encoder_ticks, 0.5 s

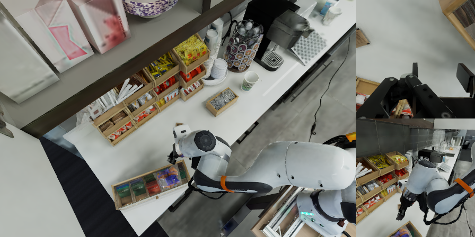R joints 51 27 -20 -113 9 160 2, 609 365 144, 35 13 -93, -41 91 -2, 57. Camera 390 517 1037, 33 -29 -90, -65 -76 0
2633,2351,1815,766,2148,3870,2072,57

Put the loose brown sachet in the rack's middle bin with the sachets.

2777,2537,1576,859,2144,3825,2555,57
